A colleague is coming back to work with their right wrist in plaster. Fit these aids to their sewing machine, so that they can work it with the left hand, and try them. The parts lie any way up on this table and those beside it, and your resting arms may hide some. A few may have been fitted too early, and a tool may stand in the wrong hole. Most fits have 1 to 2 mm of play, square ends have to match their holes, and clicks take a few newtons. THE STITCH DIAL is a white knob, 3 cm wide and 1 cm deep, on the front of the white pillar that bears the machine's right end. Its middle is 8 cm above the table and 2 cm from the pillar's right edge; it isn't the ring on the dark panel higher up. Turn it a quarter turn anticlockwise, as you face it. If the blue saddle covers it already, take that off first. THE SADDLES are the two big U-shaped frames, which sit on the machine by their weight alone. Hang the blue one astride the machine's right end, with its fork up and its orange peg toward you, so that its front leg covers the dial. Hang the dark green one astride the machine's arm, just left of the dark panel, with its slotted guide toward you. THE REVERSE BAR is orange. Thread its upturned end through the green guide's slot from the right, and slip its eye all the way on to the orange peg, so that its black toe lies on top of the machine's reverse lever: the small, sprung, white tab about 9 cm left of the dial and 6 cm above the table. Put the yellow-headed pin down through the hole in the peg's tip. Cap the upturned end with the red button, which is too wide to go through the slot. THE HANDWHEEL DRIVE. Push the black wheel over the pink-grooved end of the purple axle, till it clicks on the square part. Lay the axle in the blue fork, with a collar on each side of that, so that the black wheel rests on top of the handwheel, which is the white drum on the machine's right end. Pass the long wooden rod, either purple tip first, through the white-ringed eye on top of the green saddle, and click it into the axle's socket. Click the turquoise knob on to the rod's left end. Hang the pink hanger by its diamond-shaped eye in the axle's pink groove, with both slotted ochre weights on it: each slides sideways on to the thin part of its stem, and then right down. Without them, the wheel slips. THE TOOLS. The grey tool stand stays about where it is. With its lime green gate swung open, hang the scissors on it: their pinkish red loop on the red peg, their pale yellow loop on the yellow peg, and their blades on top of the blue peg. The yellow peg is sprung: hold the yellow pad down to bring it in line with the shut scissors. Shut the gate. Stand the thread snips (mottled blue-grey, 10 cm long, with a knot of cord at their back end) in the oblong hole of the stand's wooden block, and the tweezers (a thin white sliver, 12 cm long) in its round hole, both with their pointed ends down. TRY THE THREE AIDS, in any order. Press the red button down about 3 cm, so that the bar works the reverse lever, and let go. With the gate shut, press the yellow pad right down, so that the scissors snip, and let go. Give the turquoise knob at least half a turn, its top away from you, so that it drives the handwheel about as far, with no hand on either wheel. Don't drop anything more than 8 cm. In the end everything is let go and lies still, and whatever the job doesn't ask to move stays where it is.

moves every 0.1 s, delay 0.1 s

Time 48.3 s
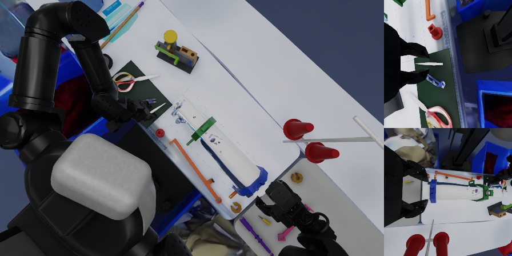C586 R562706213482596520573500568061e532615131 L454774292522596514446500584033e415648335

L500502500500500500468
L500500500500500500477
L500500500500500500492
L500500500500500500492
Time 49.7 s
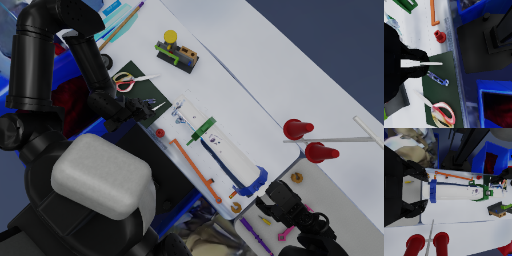C586 R562706213482596520573500568061e532615131 L455766292523596514446501584009e413642336

L499490501
L499496501
L498499501
hold
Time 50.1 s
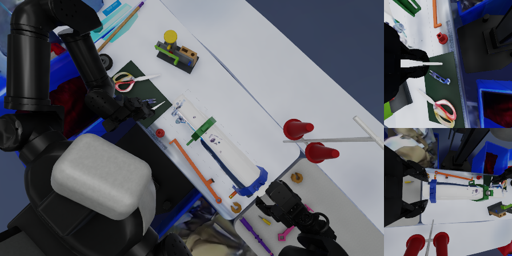C586 R562706213482596520573500568061e532615131 L455763292523596514446501584009e411639336

hold
hold
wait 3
R497501511 L503495504498495497492
R494501522 L507490507495491495492
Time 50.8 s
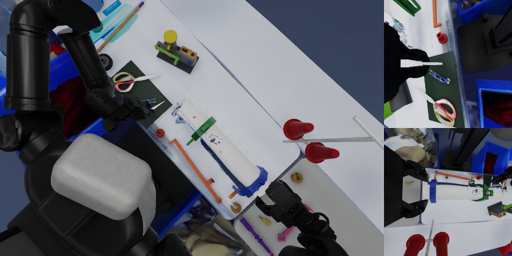C586 R562706214482596520574500568061e533616132 L455763292523596514445501584009e409638336

R487501538501500500500 L512483512492485492492
R486501543 L516477516490481490492
R486501533 L510485512494488493492
R487503537501499499500 L511485513494488493492
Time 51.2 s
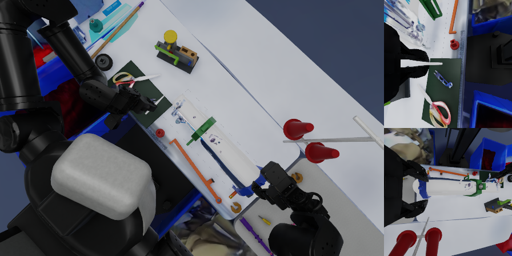C586 R559707227482596521575499567061e540624139 L459756296531595508430516570009e395636336

R486504546 L513481514490482490492
R484506551499499498500 L517476519489479487492
R484508552 L515478519488479488492
R484511552499500499500 L515479519488479488492
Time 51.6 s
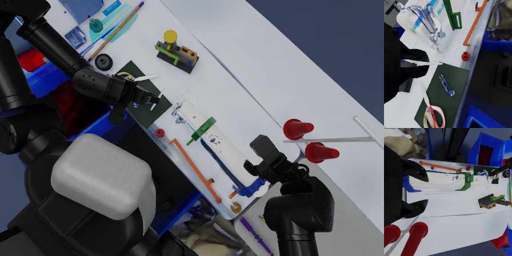C586 R553708247484596522575497566061e546612157 L464749302542591503419536547009e378637333

R485512552 L516479520489479487492
R484516551500500499500e507504556 L514481520488480487492e457524478
R485518551e505510554 L513482520488480487492e462525477
R483522550500500499500 L514482522488480486492
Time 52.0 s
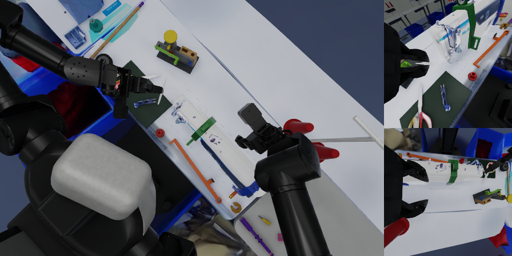C586 R547713268486596522576496565061e548610181 L469741308557582502418556514009e361644326

R485524550 L514483521488480486492
R484526548 L514484521488480487492
R485527548501500499500 L513485520488481487492
R485527547 L513485520488482486492
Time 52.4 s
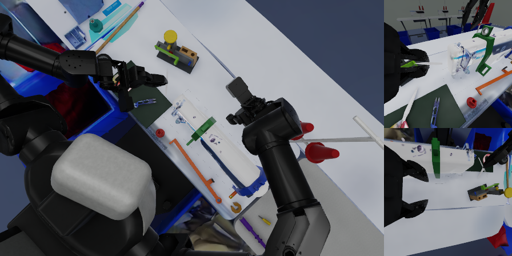C586 R541722288487597523576495565061e547615203 L475734316571571505432570479009e352650320

R485527545 L512487521487482486492
R488523539500501500500 L511489520487482487492
R489520533 L511490519487483487492
R492514525e491522521 L511492519487484488492
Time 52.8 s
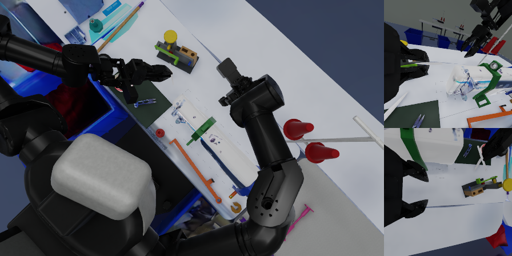C586 R536732306488597523577494564061e542624220 L481728323582556513457574449009e352650320

R493511519e494520514 L511493519487483488492
R495506511 L512494519488484488492
R497502504 L512496516487485487492
L513497518486484487492
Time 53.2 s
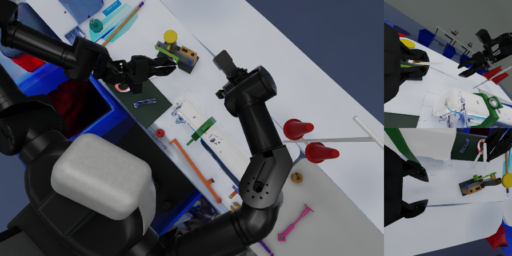C586 R534736312488597523577494564061e539630226 L486724331587543525488567427009e362644326

L513499517486484488492
L514499517486485487492
Re503506497 L514500516485485487492
Re503507497 L513502517485484488492
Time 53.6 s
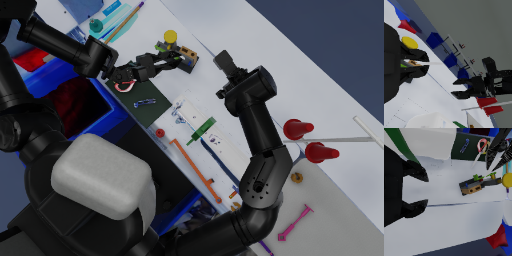C586 R534736312488597523577494564061e539630226 L491722339587532538520548415009e372645331

R497501500 L514501515485484488492
L515503514485485488492
L516504514485485488492
L514505513487486490492
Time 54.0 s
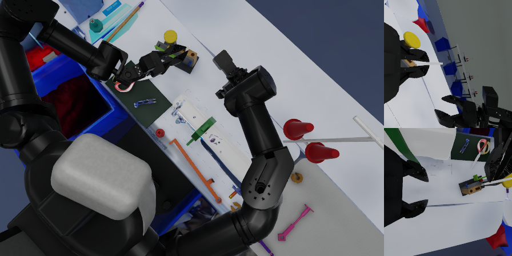C586 R534736312488596523577494564061e540632225 L496722346581526552548522415009e382651334

L512504510488488491492
L509508507491491493492
Re503507497 L507512505494494495492
Re503507497 L504518502497497498492
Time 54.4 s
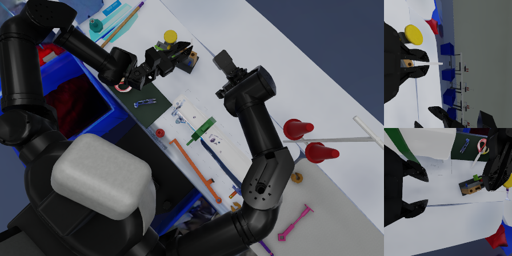C586 R534736312488597523577494564061e540632225 L500725351575526561562502422009e390657335

R497500500 L502519501
L501513500
R502499500 L501504499
R502499501
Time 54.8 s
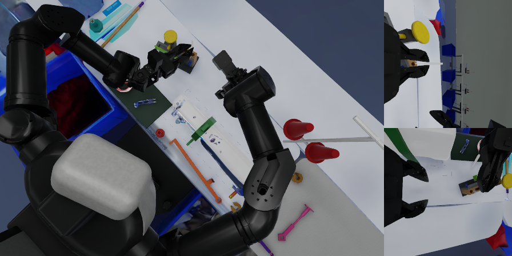C586 R534736312488596523577494564061e541634225 L501730352574526562564500423009e394661334

hold
hold
hold
hold
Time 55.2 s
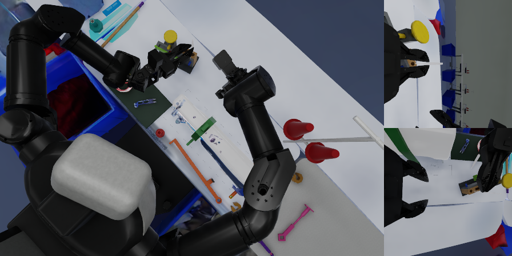C586 R534736312488597523577494564061e541634225 L501730351574526562564500423009e394661334

hold
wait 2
L500504500
L501508500
L500511500
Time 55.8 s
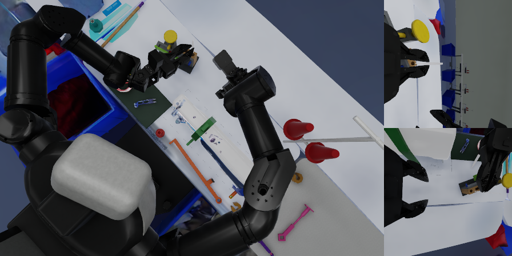C586 R534736312488597523577494564061e541634224 L501731351574526562564500423009e394662334

L500510500
L500508499
L500507499
L500507500
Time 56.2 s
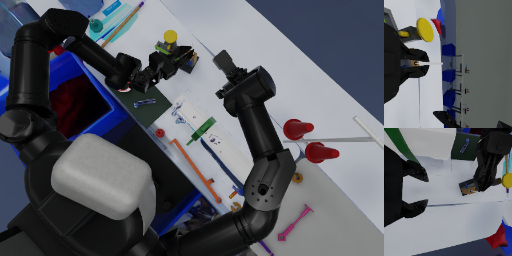C586 R534736312488597523577494564061e541634224 L501735351574526562564500423009e396664333

L500507500
L501506500
L501505500
L500505500
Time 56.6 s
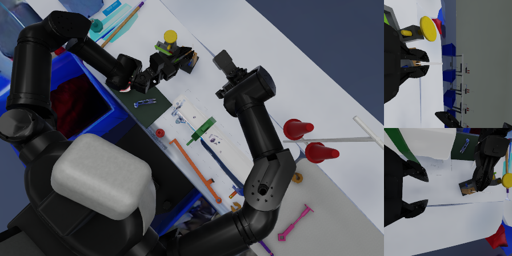C586 R534736312488597523577494564061e541634224 L501737351574526562564500423009e397666333

L500505500
L500505500
L500505500
L500503500
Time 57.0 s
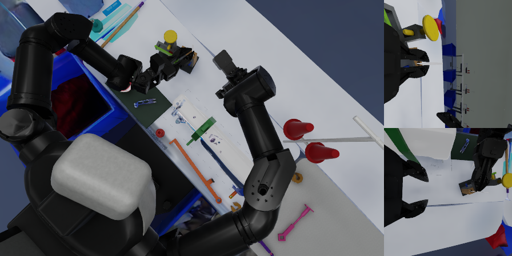C586 R534736312488597523577494564061e541634224 L501739351574526562564500423009e398667332

L500503500
L500504500
L500506500
L500505499
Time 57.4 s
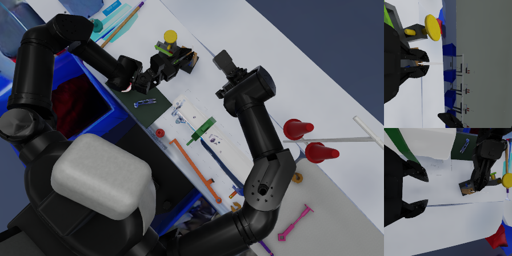C586 R534736312488597523577494564061e541634224 L501741351574526562564500423009e398668332

L500504500
L500502500
hold
hold
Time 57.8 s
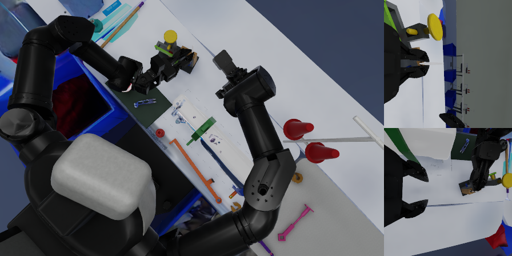C586 R534736312488597523577494564061e541634224 L501742351574526562564500423009e398669332

hold
L501500500500500500524
L501501500500500500524
L500501500500500500519
L499501500500500500508
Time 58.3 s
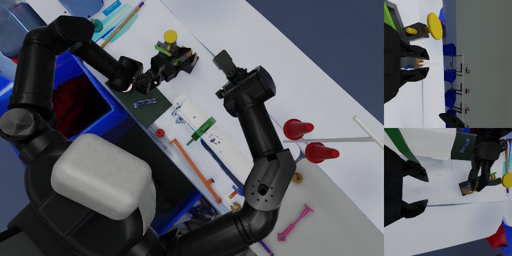C586 R534736312488597523577494564061e541634224 L501742351574526562564500423026e399669332

hold
hold
hold
hold
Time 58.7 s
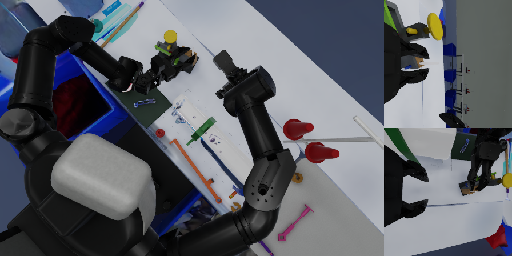C586 R534736312488597523577494564061e541634224 L501742351574526562564500423031e398669332

L492497494
L485494488
L481496485501501501500
L482495485502503501500
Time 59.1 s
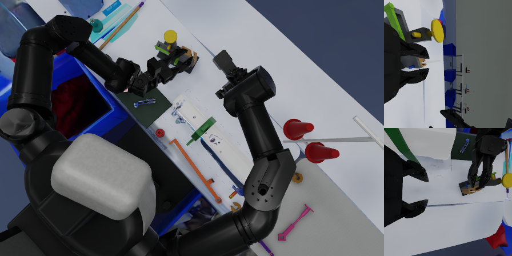C586 R534736312488597523577494564061e541634224 L497740348575525562563501423031e396668332

L483499487506509503505
L485502490510514505505
L484504492513517507506
L484504493515518507500
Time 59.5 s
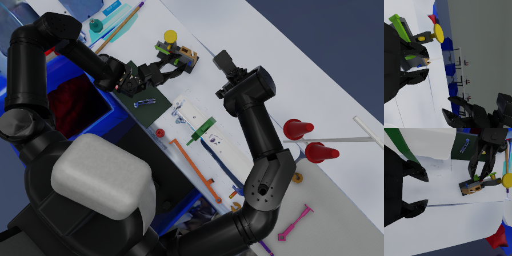C586 R534736312488597523577494564061e541634224 L492740341583523551549512414035e389665332

L483505494516519507500
L483505493516519508500
L483505494516519508500
L485504494516519507500
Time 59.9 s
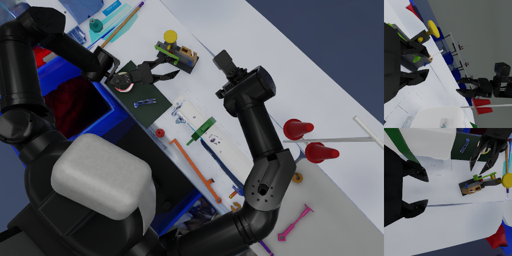C586 R534736312488597523577494564061e541634224 L486742336593523529520536409037e382660332

L484504495516519507500
L484503494515519507500
L485503495516519506500
L486503494516520506500
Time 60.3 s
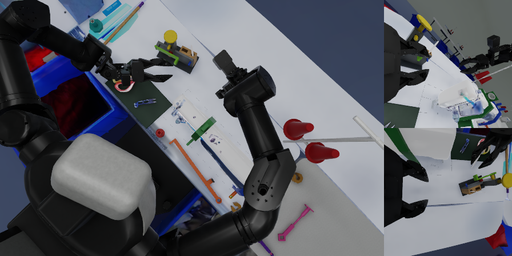C586 R534736312488597523577494564061e541634224 L479744330596528505488556418037e376654332

L485504494516520507500e486490496
L486503495516519506500e485491496
L487501496515518505500
L489500495515519506500
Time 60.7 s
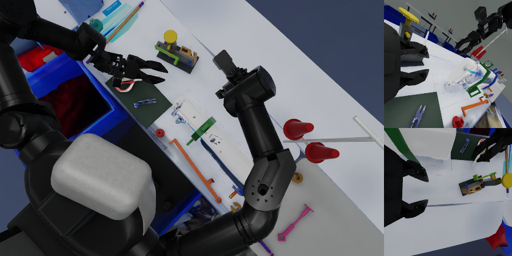C586 R534736312488597523577494564061e541634224 L472747325590539484459569441037e371650331

L488501494516519506500
L488500493516519505500
L487501492515520506500
L488501492515520506500
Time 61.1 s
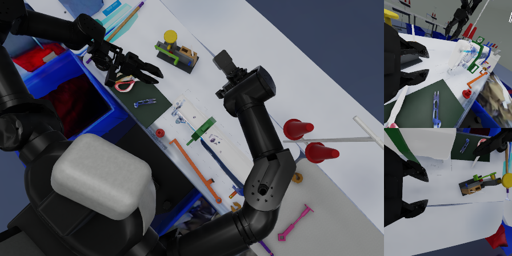C586 R534736312488597523577494564061e541634224 L466749321578554468438574473037e369646330

L489500491515520505500
L488500489514520505500
L488501490514520506500
L488501490515520506500
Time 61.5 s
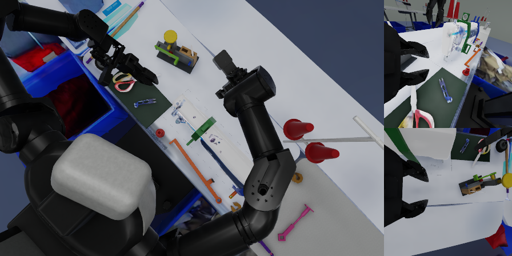C586 R534736312488597523577494564061e541634224 L459751317561569461428569510037e368643330

L489500489515521505500
L489500488515521505500
L489501488515521506500
L488501487514521506500
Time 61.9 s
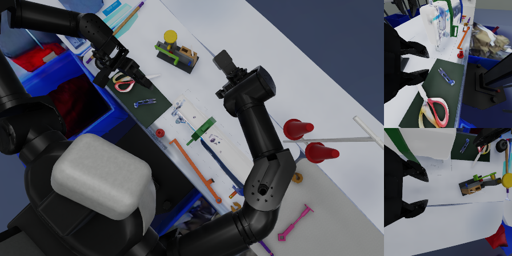C586 R534736312488597523577494564061e541634224 L453753313541583462431556546037e369639330

L487501487514521506500
L487502487514521506500
L487502486514521506500
L487502487515521506500
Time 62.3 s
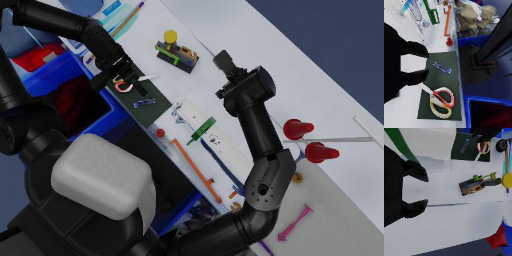C586 R534736312488597523577494564061e541634224 L446755308522593472445536575037e374635332

L488502487515521506500
L488502486514521506500
L489503487512519506500
L490504487510517505500
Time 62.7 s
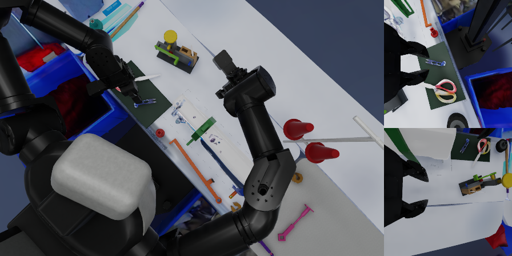C586 R534736312488597523577494564061e541634224 L440756305507599489468512594037e384631334

L492508490508513504500
L493510491506510503500
L497514495503505502500
L500516496
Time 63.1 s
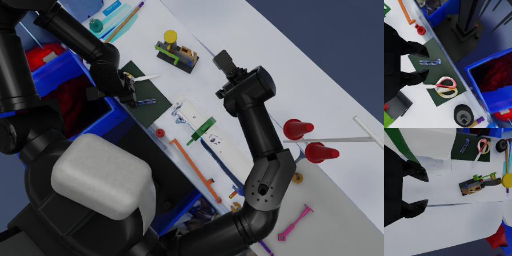C586 R534736312488597523577494564061e541634224 L437760302500600500484500599037e393631336

L501510499
L500503499
hold
hold
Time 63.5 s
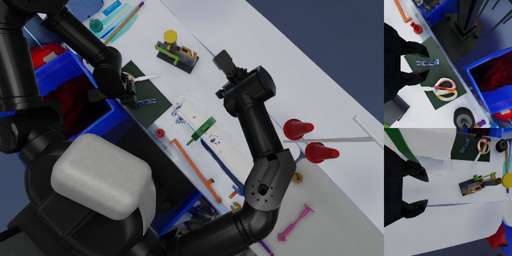C586 R534736312488597523577494564061e541634224 L437763301500600500484500599037e397633336

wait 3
L503506500
L505511500
L504513500
L502514500
L501514499
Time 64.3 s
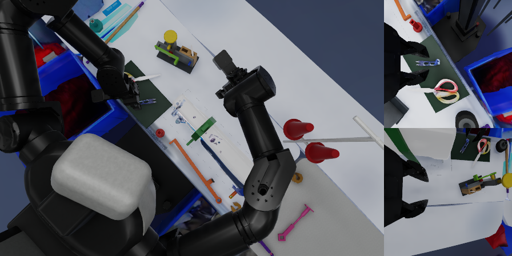C586 R534736312488597523577494564061e541634224 L439767302500600500484500599037e399635336

L500511499
L501510499
L501512499
L499513499
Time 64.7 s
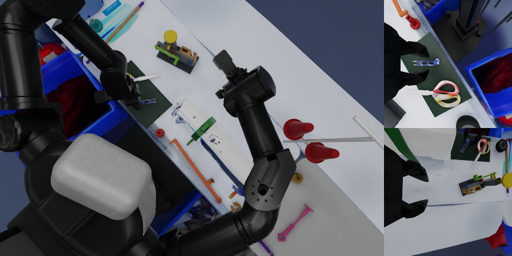C586 R534736312488597523577494564061e541634224 L439772302500600500484500599037e402638337

L499513499
L499508499500500500463
L500503499500500499463
L500500500500500500472
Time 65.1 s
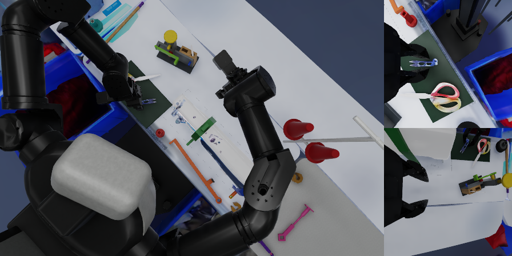C586 R534736312488597523577494564061e541634224 L439776301500600500484500599021e404641337

L499499501500500500488
L499499500500500500488
L499500500500500500488
L498494500
L498488500
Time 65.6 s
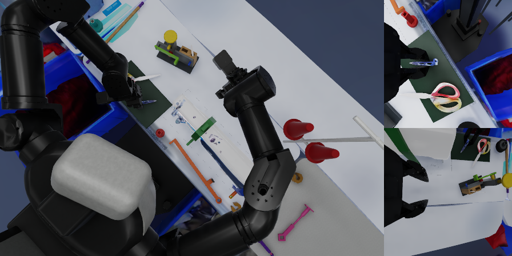C586 R534736312488597523577494564061e541634224 L439775301501600500484500599014e403641337

L499488500
L499488500
L498486500
L499485500
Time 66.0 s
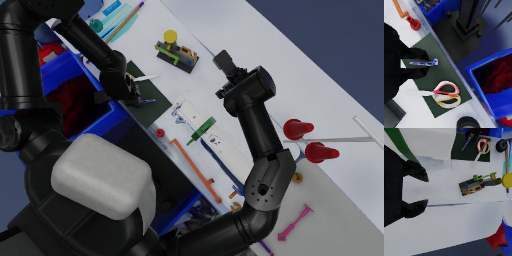C586 R534736312488597523577494564061e541634224 L439770301501600500484500599014e401638337

L499486500
L499486500
L499486500
L499490500
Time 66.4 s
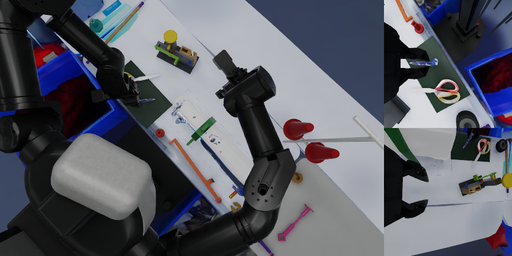C586 R534736312488597523577494564061e541634224 L439765301501600500484500599014e399634336

L498496500
L498499500
L498499500
hold
hold
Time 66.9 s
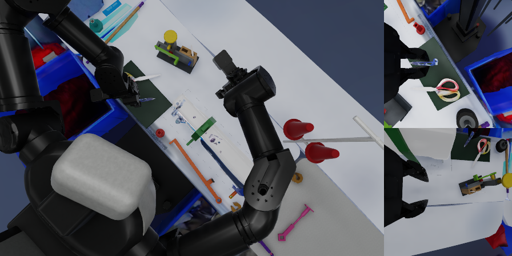C586 R534736312488597523577494564061e541634224 L439763302501600500484500599014e397633336

hold
hold
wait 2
L503496500496496499490
L507491500493492497490
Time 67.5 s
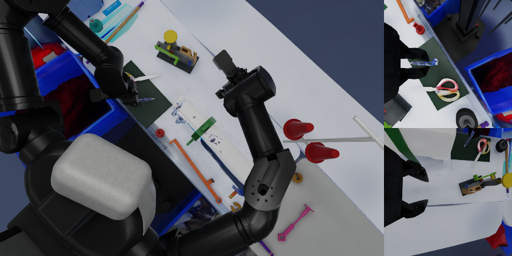C586 R534736312488597523577494564061e541634224 L439762301501600498483502599014e396633336

L514485504489487495490
L517480504485483494490
L520478508485481493490
L519478508484481492490
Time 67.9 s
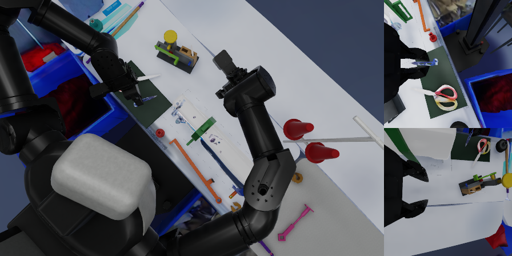C586 R534736312488597523577494564061e541634224 L444756300509598480465522591014e386632335

L517479509484481491490
L516480510485480491490
L516480510485480490490
L515480510486481489490
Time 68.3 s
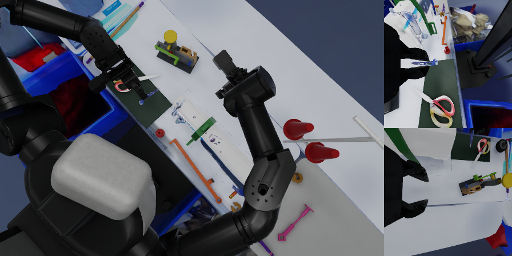C586 R534736312488597523577494564061e541634224 L451746302529588463447547571014e371635331

L514481511486480489490
L514481511486480489490
L513481512487480488490
L513481512487480488490
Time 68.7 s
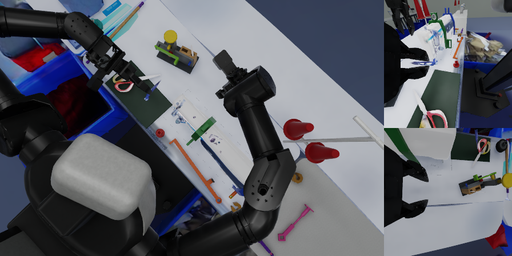C586 R534736312488597523577494564061e541634224 L457738306554573458441568542014e357645323

L513481512487479488490
L513481514488479487490
L511483514489479487490
L510484515489479487490
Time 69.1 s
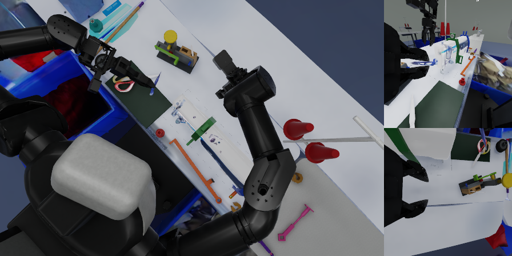C586 R534736312488597523577494564061e541634224 L463730310577554465446584511014e345659310

L511484515488480487490
L511486517487481487490
L511488517485483486490
L511488519484484486490e501523484
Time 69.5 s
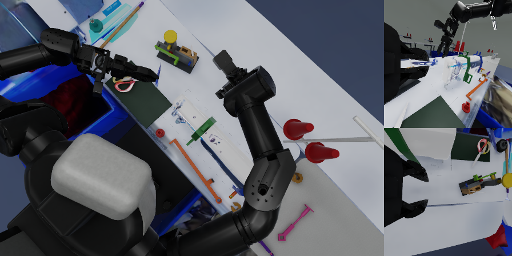C586 R534736312488597523577494564061e541634224 L468723317593532481465592482014e340669298

L511490521483485487490e505525486
L512491521483486486490
L512494521483485486490
L512497520483485487490
